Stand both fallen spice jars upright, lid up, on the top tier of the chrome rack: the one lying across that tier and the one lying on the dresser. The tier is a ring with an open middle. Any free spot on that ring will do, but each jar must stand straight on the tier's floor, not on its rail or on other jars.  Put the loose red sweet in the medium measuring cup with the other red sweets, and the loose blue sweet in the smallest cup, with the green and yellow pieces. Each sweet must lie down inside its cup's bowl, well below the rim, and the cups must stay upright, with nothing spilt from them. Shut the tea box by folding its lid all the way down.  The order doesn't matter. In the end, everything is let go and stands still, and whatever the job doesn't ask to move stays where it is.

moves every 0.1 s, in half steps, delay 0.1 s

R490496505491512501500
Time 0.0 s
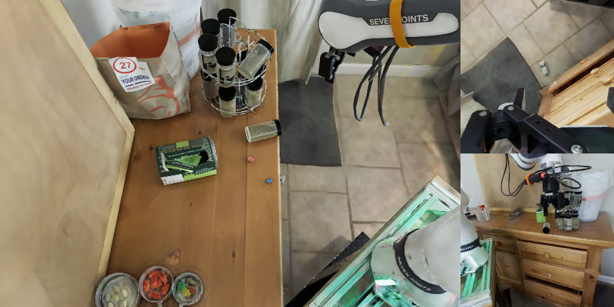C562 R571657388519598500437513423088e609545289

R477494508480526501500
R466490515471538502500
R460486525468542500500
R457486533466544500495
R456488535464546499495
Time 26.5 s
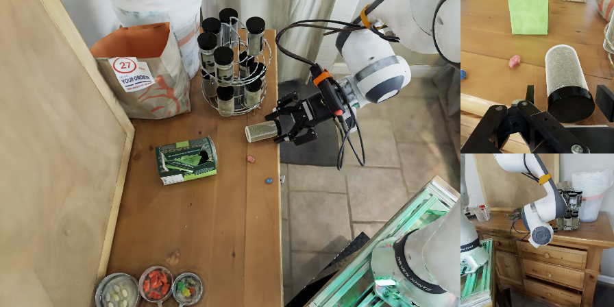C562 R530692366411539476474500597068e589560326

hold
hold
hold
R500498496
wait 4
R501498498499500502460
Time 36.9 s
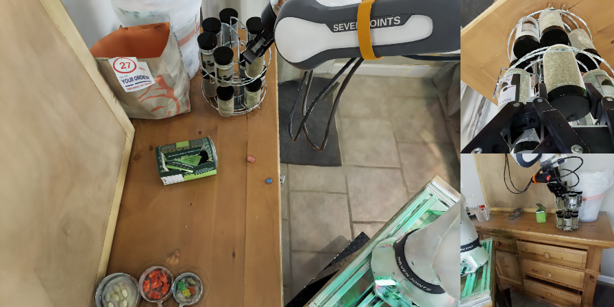C562 R518645389468592522441499419044e608545288

R503502499500500500518
R503502499501500498518
R500500500501500498512
hold
hold
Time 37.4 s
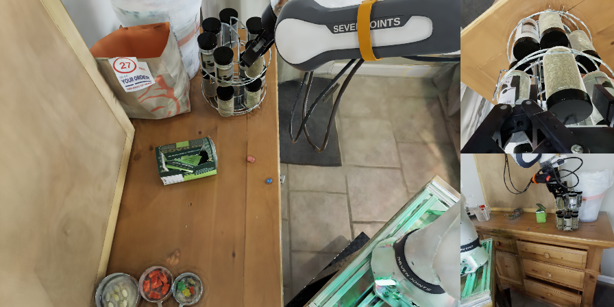C562 R519646389468592522441499419062e608545288

hold
hold
hold
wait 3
R514458492
R525416484
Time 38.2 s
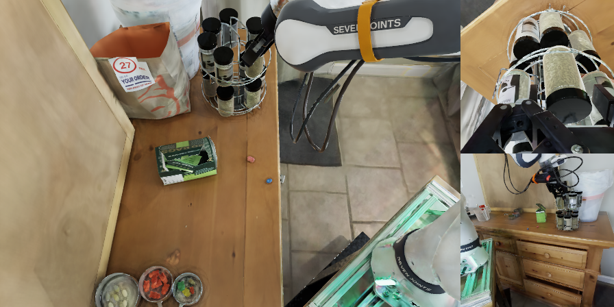C562 R518645389468592522442500419062e609545287

R526398465496502499500
R523392451495502496500
R501436438492502493487
R478480429490504487487
R461516429489504485490
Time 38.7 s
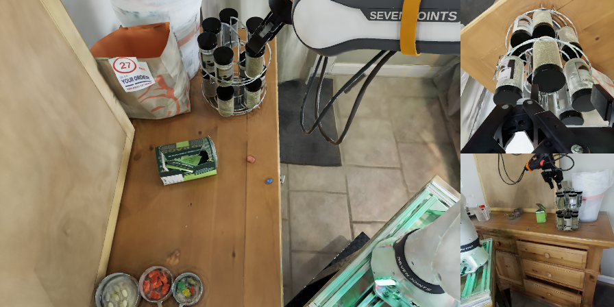C562 R520630382469593521443499418055e616546279

R449536433487504484486
R443542437485504483487
R441542443485504483488
R434544449485502483489
R428544453485502483491
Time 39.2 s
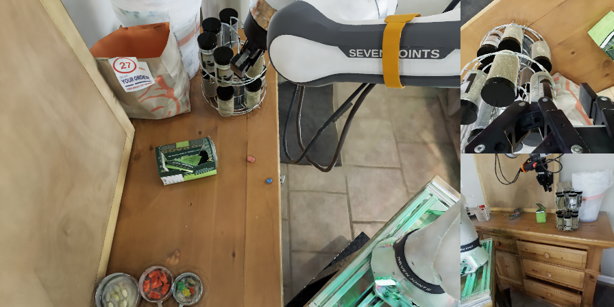C562 R512634369476596517442500418036e614546278

R427544456487502484492
R424546459486504482491
R419548460486504482491
R418550462486504482494
R415552465485504483492
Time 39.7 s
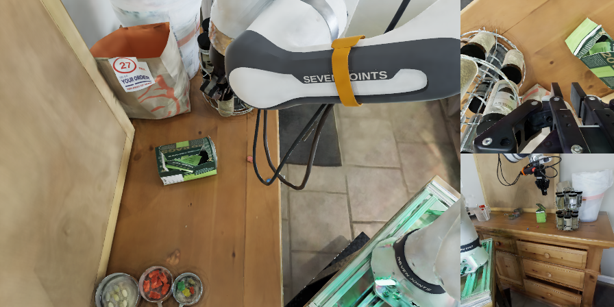C562 R499642358485598510442500418017e604545285

R415554465485504483492
R420550469487502484493
R437540480488502487500
R445534483490502487492
R452528486492504488492
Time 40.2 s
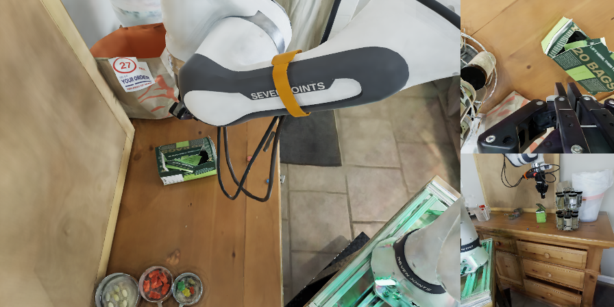C562 R487650350492600505442499418008e593547292

R456526485492504488493
R461524485491504490500
R466522487493502491500
R471520491493502491500
R475518492495502492500
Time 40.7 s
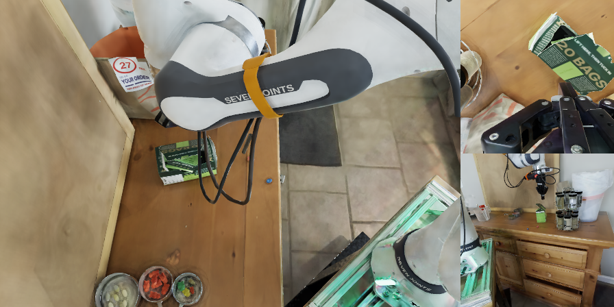C562 R481653347496600502442499418001e586549296

R475518492495504492500
R476518491494504493500
R478516491494504493500
R483514493494502493500
R488512497496502494500
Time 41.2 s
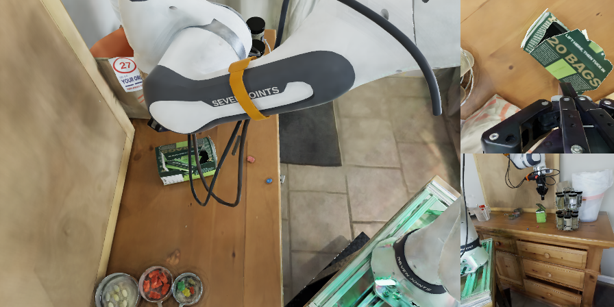C562 R478655346497600501442499419001e583551298

R492510499496502494500
R494508500496502494500
R494508498496502494500
R494508498496502494500
R492508499
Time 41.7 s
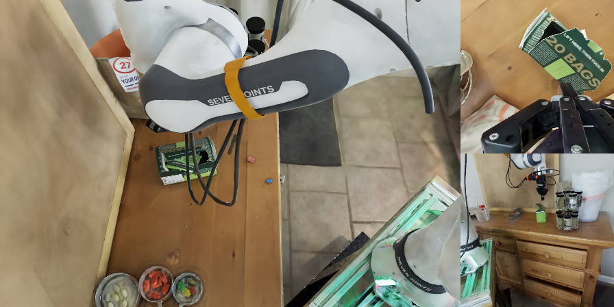C562 R477656346498600500442499419001e582551299

R494506500
R496504500
hold
hold
R503496499
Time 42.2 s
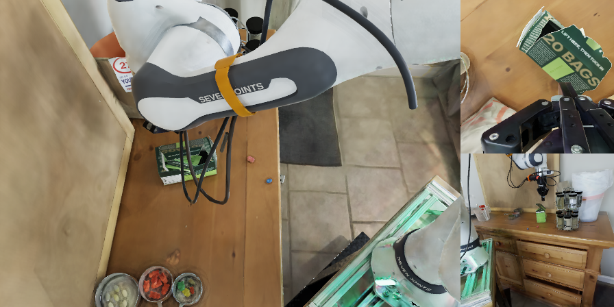C562 R476657346500600498441499419001e580552301

R503496499
R503498499
R504498500
R504498500
R504498500
R504498500
R506528496
R509552493
R507564492
R506570485
R502564479
R501556477
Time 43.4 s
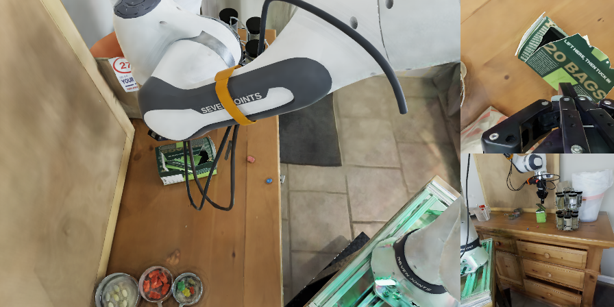C562 R478664344502600498441500419001e579553301

R501546477
R501538481
R501530486
R498528493
R499528497
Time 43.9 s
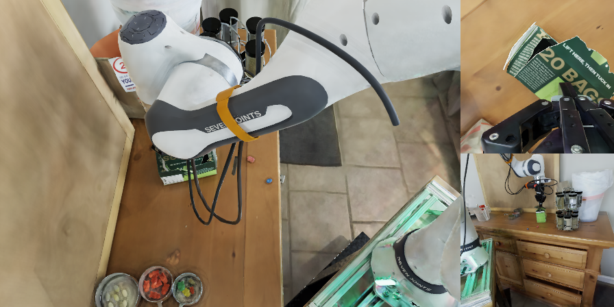C562 R478670341502600498441500419001e578553301

R496530499
R496532500
R496530500
R496524500
R496520500
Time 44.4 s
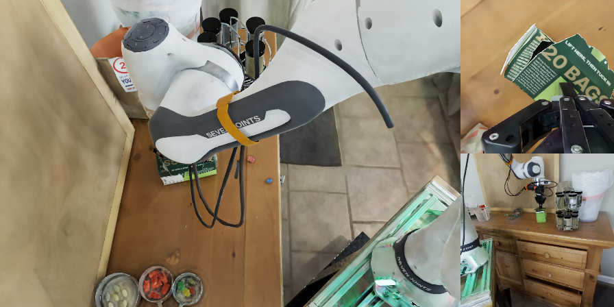C562 R479673340502600498441500419001e577554302

R496514500
R496514500
R496514500
R496514500
R498514499
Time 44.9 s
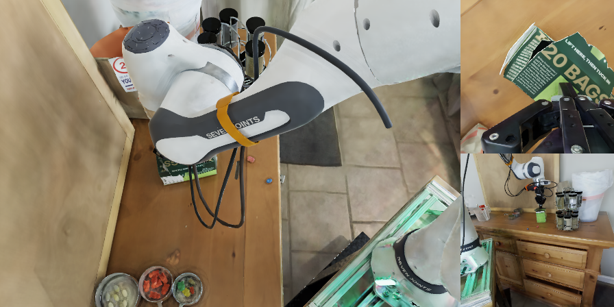C562 R478673340502600498441500419001e577554302

R500514500
R501514498
R503514499
R503514499
R503514497
R503514497
R509474499
R513436501
R541426505499502502514
